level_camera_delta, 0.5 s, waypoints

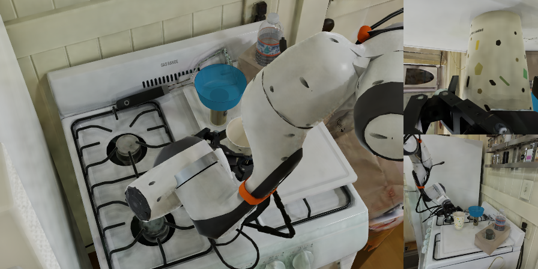R 95 975 737, 60 41 69, -75 0 66, 87. Camera 1116, 0 79 62, 100 0 0

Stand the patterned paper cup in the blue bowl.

R502501502500501500494
